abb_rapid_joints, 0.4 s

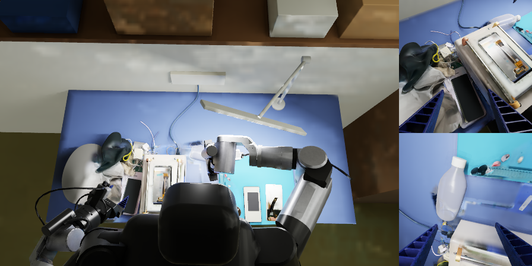R joints -73 -49 79 -113 -61 66 76, 331 -57 130, 16 11 -98, -97 -16 -18, 94. L joints 64 52 18 -144 80 25 131, 192 278 190, 63 -39 -67, -51 -86 2, 73. Camera 50 -23 1340, 32 0 -95, 2 -100 0
T_ROB_R: MoveAbsJ [-73.2,-48.9,79.2,-113.0,-61.2,65.9,76.3], vmax, fine, tool0;
T_ROB_R: g_MoveTo 93.8;
T_ROB_L: MoveAbsJ [64.4,52.1,18.1,-143.5,80.1,24.9,131.4], vmax, fine, tool0;
T_ROB_L: g_MoveTo 72.9;

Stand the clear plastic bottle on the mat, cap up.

T_ROB_R: MoveAbsJ [-59.7,-52.4,78.3,-110.7,-40.5,51.4,90.9], vmax, fine, tool0;
T_ROB_R: g_MoveTo 94.2;
T_ROB_L: g_MoveTo 72.3;
